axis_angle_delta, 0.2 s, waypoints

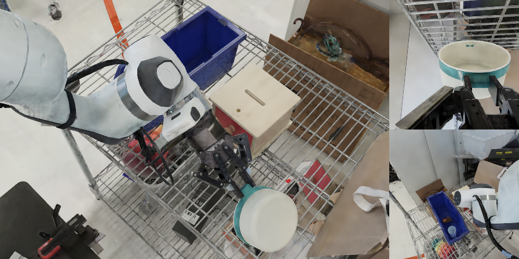R 628 -52 110, -1 -83 -56, 100 -2 2, 25. Camera 315 -229 903, 37 37 -86, 71 -71 0

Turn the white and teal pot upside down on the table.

position: -0.3 3.1 -4.0; rotation: 1.00 0.05 0.00 12.6; gripper: 0.0
